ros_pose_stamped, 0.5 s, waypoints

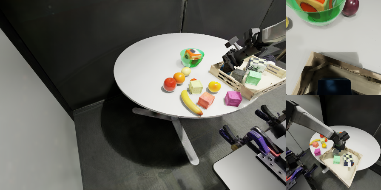R 484 -194 33, 58 22 -78, 34 -94 -1, 68. Camera 37 514 559, 67 -23 -71, -40 -91 -8
pose: {position: {x: 0.4841, y: -0.1942, z: 0.0328}, orientation: {x: -0.930, y: -0.165, z: -0.324, w: 0.060}}
gripper: {position: 0.0677}

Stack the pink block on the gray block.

pose: {position: {x: 0.4936, y: -0.1816, z: 0.1704}, orientation: {x: -0.905, y: -0.245, z: -0.345, w: 0.031}}
gripper: {position: 0.0673}
